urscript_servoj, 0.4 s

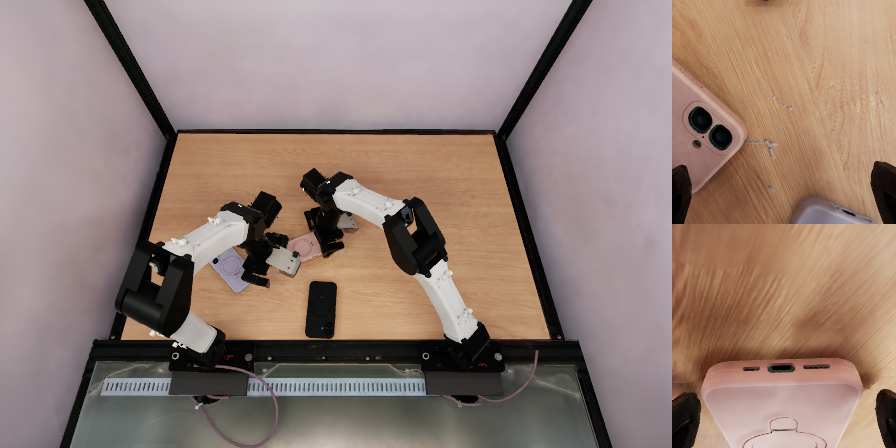R joints 43 137 111 -60 -16 109, 320 50 17, -13 24 -96, -91 -41 2, 94. L joints -24 90 54 -54 12 86, 217 168 59, -7 -18 -98, -94 35 1, 93. Camera -162 10 962, 49 -1 -87, 0 -100 1
servoj([0.7481, 2.3830, 1.9354, -1.0468, -0.2745, 1.8997]) # right
rq_move(0) # right
servoj([-0.4131, 1.5669, 0.9457, -0.9456, 0.2097, 1.4996]) # left
rq_move(1) # left

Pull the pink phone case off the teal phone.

servoj([0.7481, 2.3821, 1.9377, -1.0491, -0.2742, 1.8998]) # right
rq_move(145) # right
servoj([-0.4518, 1.5914, 0.9245, -0.8935, 0.2097, 1.4601]) # left
